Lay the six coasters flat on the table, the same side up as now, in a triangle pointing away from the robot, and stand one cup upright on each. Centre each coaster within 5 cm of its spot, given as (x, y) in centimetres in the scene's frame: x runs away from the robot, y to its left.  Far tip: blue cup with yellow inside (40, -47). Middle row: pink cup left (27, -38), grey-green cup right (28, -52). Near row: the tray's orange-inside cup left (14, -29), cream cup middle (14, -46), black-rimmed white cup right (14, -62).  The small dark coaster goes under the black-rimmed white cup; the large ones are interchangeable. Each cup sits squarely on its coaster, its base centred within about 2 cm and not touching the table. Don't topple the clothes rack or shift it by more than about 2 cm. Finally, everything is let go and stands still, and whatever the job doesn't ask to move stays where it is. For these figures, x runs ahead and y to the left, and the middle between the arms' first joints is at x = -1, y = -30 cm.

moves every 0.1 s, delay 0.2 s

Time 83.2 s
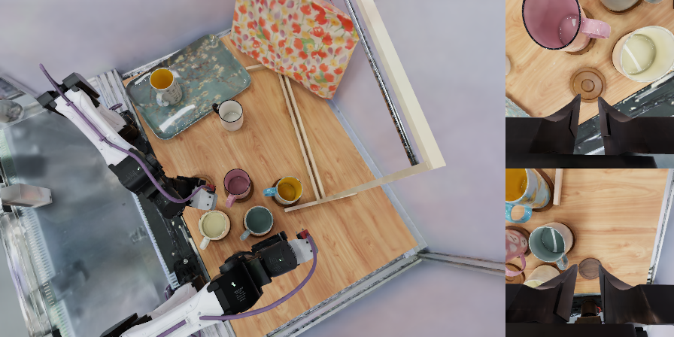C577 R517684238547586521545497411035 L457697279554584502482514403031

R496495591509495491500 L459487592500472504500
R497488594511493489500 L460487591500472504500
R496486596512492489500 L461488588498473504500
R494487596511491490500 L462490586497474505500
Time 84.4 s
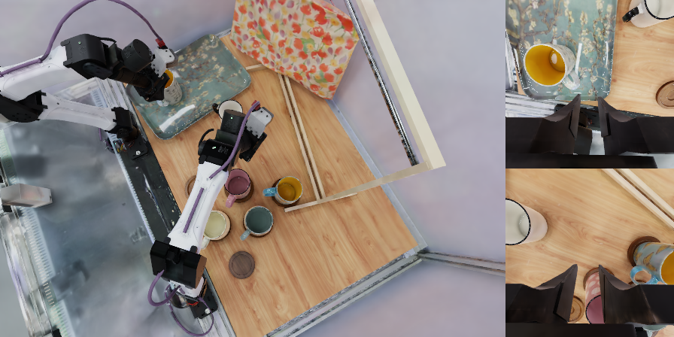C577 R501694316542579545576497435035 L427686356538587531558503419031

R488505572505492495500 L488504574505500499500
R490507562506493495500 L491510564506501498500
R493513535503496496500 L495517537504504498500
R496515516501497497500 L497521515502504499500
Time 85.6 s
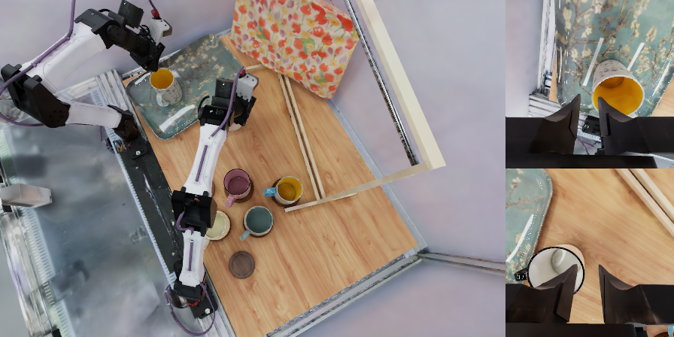C577 R494708351538575554585495448035 L414697390525591534569508428031

R499484503504500498500
R499485502503500499500
R500486501
R501491500
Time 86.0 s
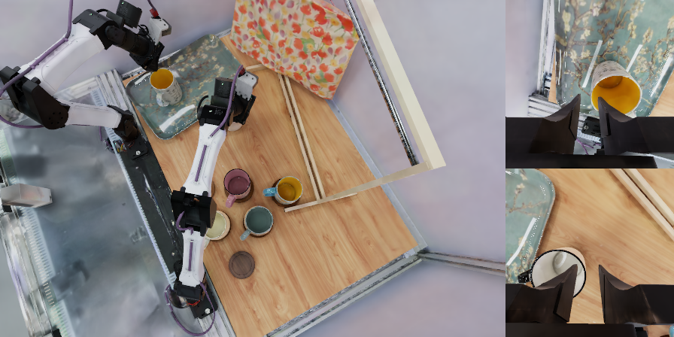C577 R494706352539573556585495447035 L414697390527590534569507428031

R501497500
hold
hold
hold
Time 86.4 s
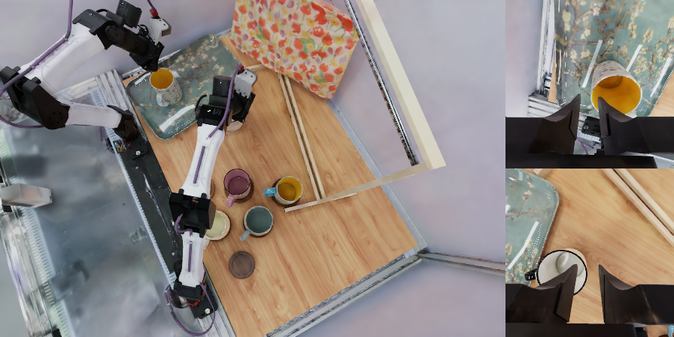C577 R494703353539571558585496447035 L414697390527590534569507428031

R501502499
R500503499
R500503499
R500503499
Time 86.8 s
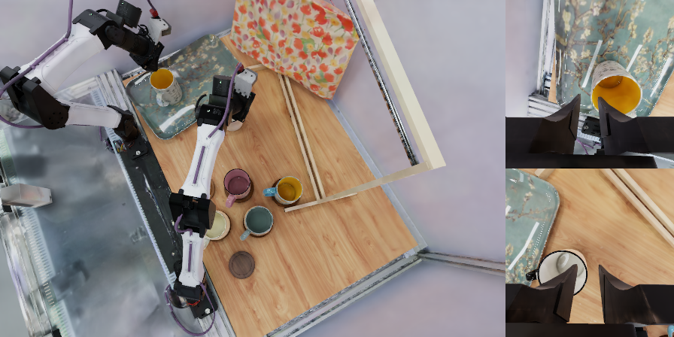C577 R494702353540571559585496447035 L414697390527590534569507428031

R502513504501500500500
R502524510503500499500
R502536508
R501541504501500500500
R501533502500500500500
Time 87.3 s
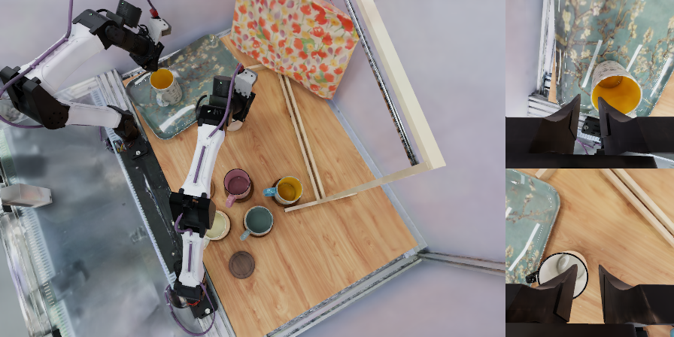C577 R494703354540570559585497447035 L414697390527590534569507428031

R501520503
R501511503502500499500
R500513500
R500509498
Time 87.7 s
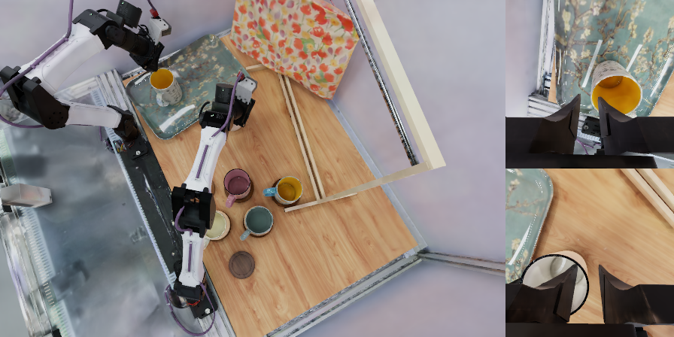C577 R494715354539571558585496447035 L414697390527590534569507428031

R500506499
R500505499
R500502499
R500502499
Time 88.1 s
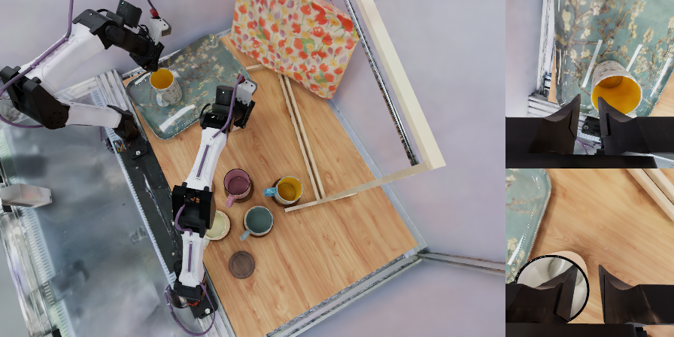C577 R494717354539571558585496447035 L414697390527590534569507428031

R500502499
R500502499500500500465
R500499500500500500465
R500498501500500500477
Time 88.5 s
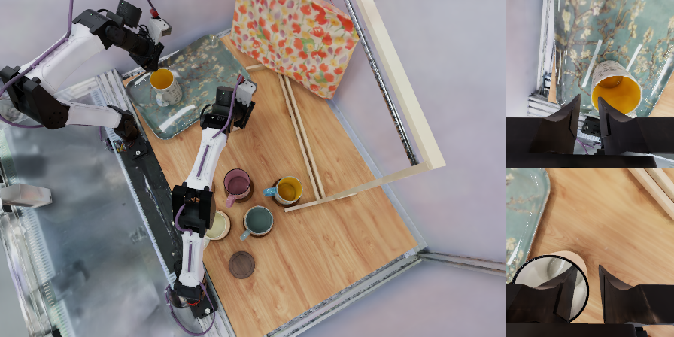C577 R494718353540572558585496447029 L414697390527590534569507428031

R501503499499500500491
R501502500500500500491
R501501501500500500491
R500492496496500501491
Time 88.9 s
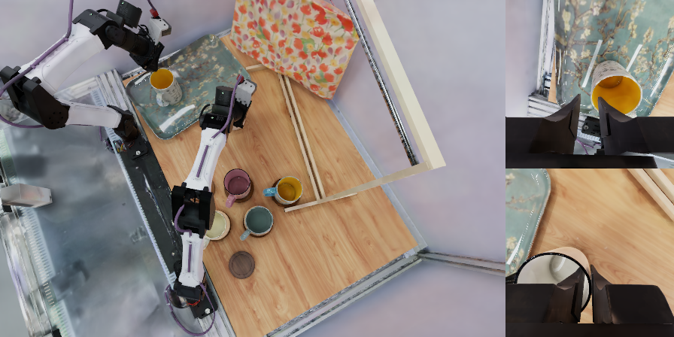C577 R494717353540571558585495448010 L414697390527590534569507428031

R500482491492500502491
R500455487494501502491
R502432487499502501491
R503424472502502500491
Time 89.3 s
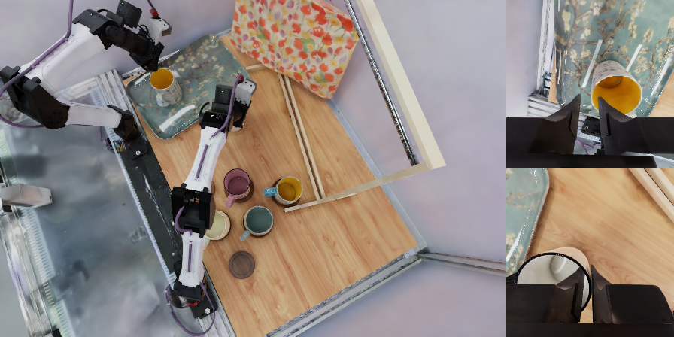C577 R494714352539574555585494448010 L414697390527590534569507428031

R504422458504503500491
R504427436503504500491
R507423424504504500491
R510426419506505500491
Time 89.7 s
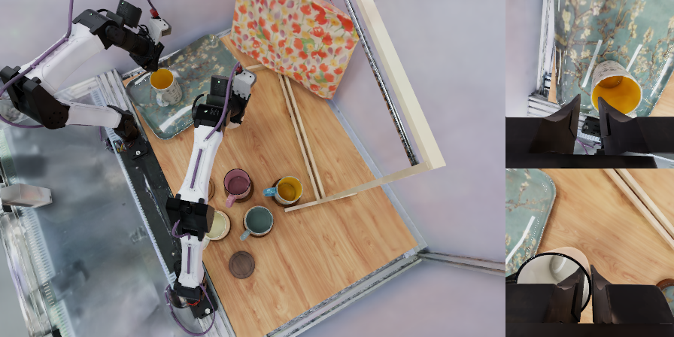C577 R493698348539574555585494448010 L414697390527590534569507428031

R511436419506505500491
R508454417504504501491
R505468416501503502491
R503476416500503503491
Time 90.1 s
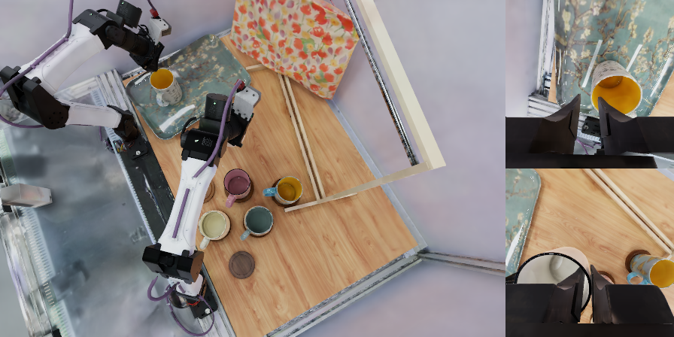C577 R496675319543572554582494443010 L414697390527590534569507428031

R502476417500502503491
R500478417501501503491
R499481417501500504491
R496487418501499505491
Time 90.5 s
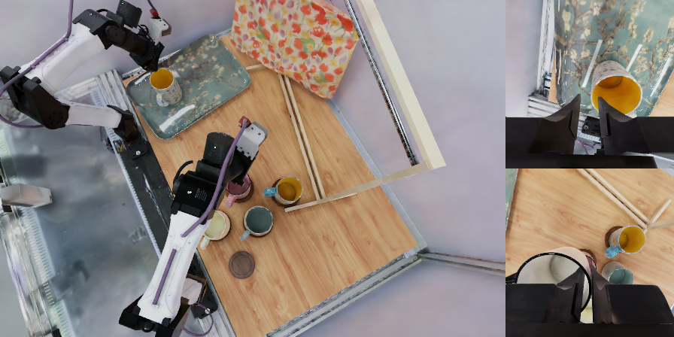C577 R498668295546573552579494439010 L414697390527590534569507428031

R495491420501498506491
R493497424502497506491
R492499427503495506491
R495507431504494504491
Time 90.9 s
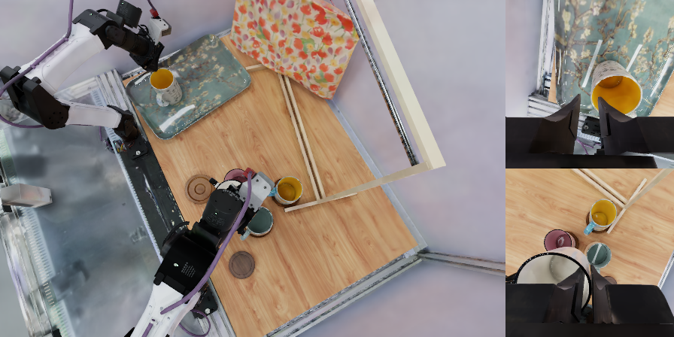C577 R501660263549571551575496434010 L414697390527590534569507428031

R498512436505493502491
R504530443504493499491
R509543450503492497491
R511560464501490496491
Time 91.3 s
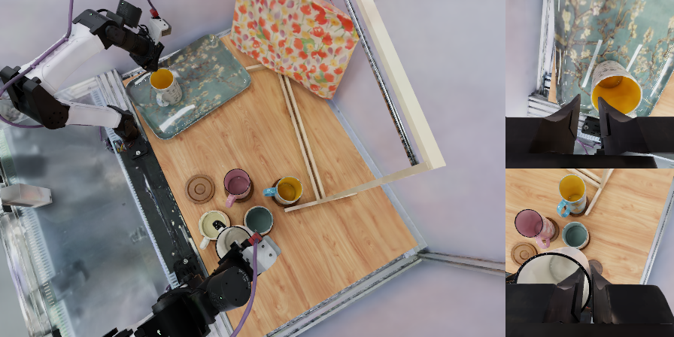C577 R503661234554570547568497426010 L414697390527590534569507428031

R515566475500490494491
R515563490501489493491
R514557498502490493491
R510542505504492495491
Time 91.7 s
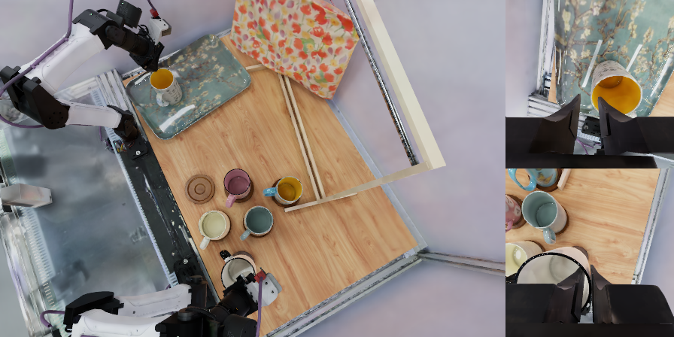C577 R504683216555573540564495423010 L414697390527590534569507428031

R506533508506494497491
R505515510507495498491
R506504511507495498491
R506496511507495498491
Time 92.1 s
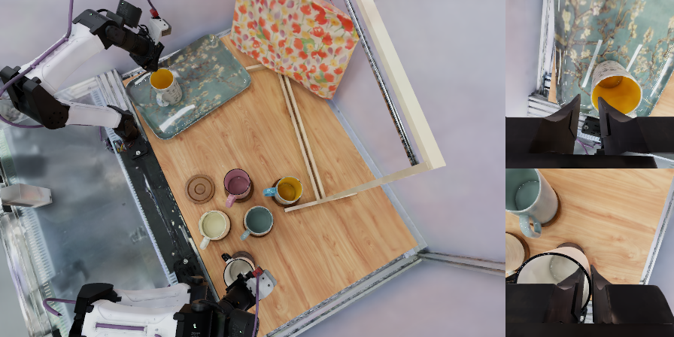C577 R504700214554574540566492425010 L414697390527590534569507428031

R505495512507495499491
R503496512507496500491
R502497512507496501491
R502496511507496500491
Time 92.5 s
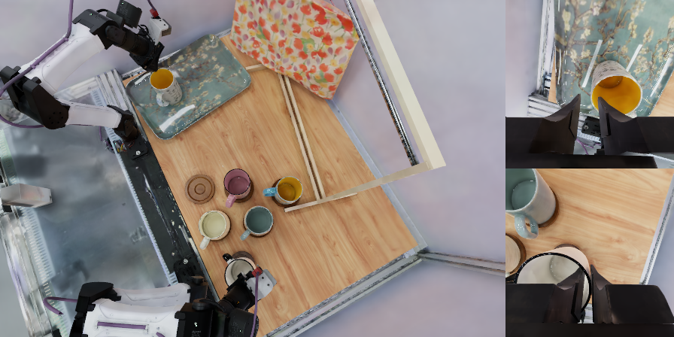C577 R505701214555573540567491426010 L414697390527590534569507428031

R502496509506497500491
R501497507505498500491
R501497504
R501497502
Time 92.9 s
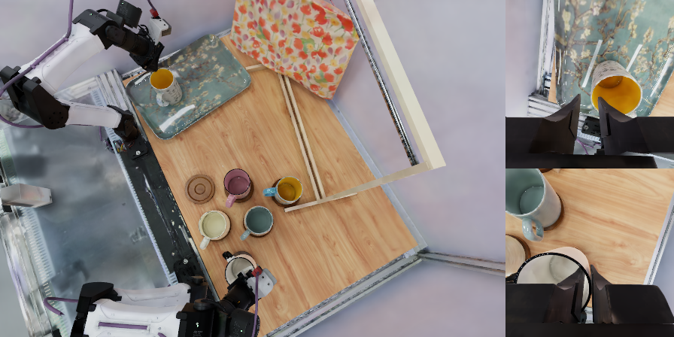C577 R505700216554571545569494428010 L414697390527590534569507428031

R500498500
R500498499
R500498499
R500499499
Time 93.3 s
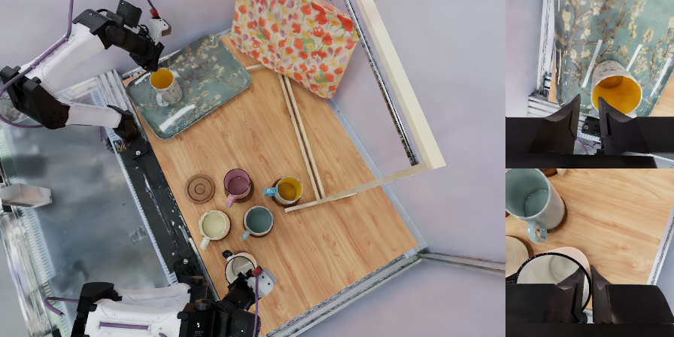C577 R505700217553570547570495428010 L414697390527590534569507428031

hold
R499510498499501499491
R497521496500500498491
R495532494
R491541494499501500491
R492536498
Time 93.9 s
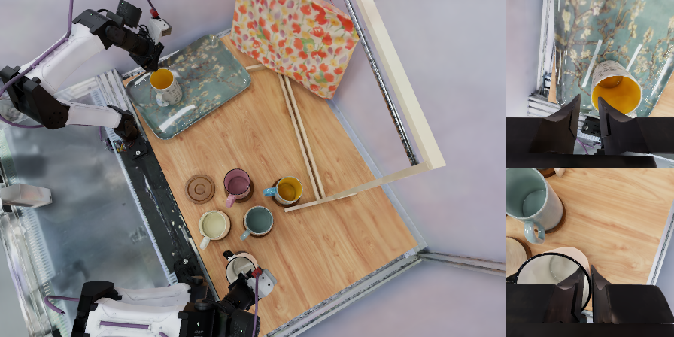C577 R505702216555569547568495427010 L414697390527590534569507428031

R495530500
R498522500 L503511502502500499500
R499518500499498500491 L505521505504500498500
R499515500 L505530504503500498500
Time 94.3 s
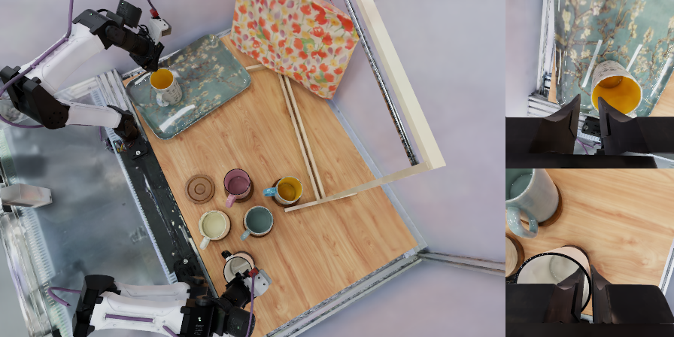C577 R503711215555570546567496426010 L414697390527590534569507428031

R498515500 L506528505504500498500
R497516501 L507519506504500497500
R496517501 L506515505504500497500
R495515501 L505508504503500498500
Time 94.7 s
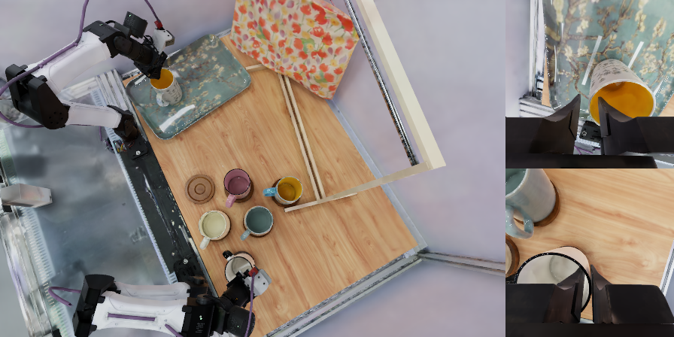C577 R504713215556569546567494426010 L413707388525592532569506428031

R494515501 L505504503502501498500
R493515500499499503521 L505499503502501498470
R492515500499499504521 L505498503502501498470
R492516499499499504519 L505499502502500498481
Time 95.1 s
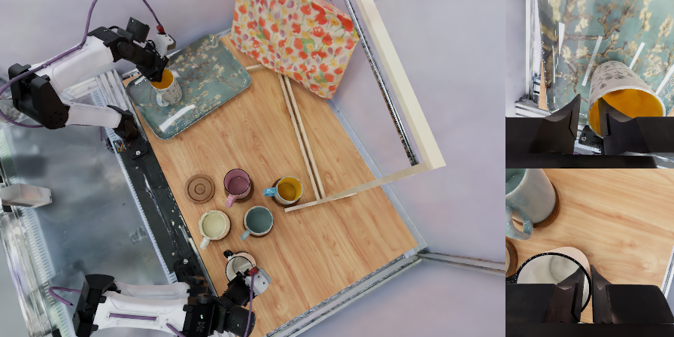C577 R504714215557568547568494427010 L413711388525591532569507428025

R490516499498499505500 L505499502502501498495
R490517498498500505500 L505499502502500498495
R490515499498500505500 L505499502502500498495
R491513498498500504500 L504499502
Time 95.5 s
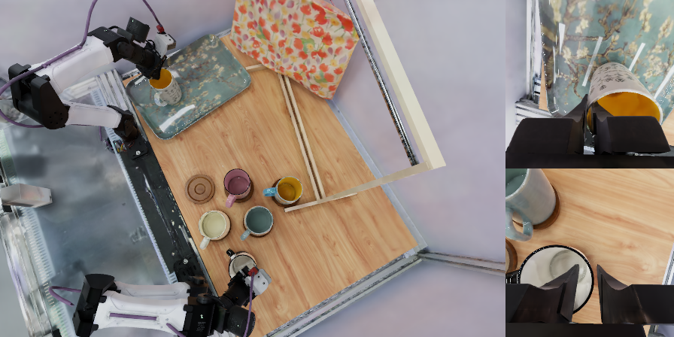C577 R505714215557567547568494427030 L413711388525591532569507428007

R486501499498500508500 L502487500499500500495
R480490499499500511500 L500475498497500502495
R482471497498501511500 L505465485498503502495
R490452494496502506500 L511457474500506502495
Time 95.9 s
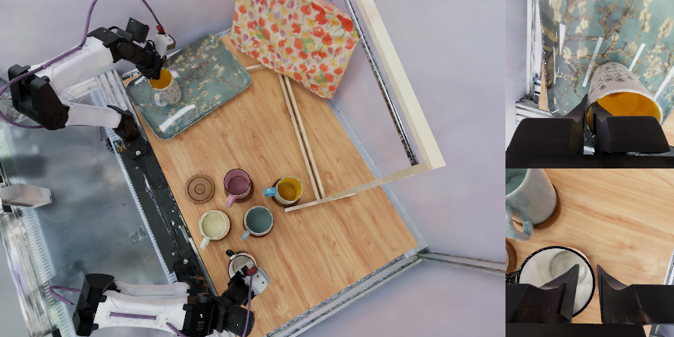C577 R504715216557566548568493427030 L413711388525591533569507428007

R506446484493510504511 L521459451502512500495
R515452475491518505511 L525463433502515500495
R522463467491528510527 L530469421502518499495
R527467462493536514520 L533473418501519498495
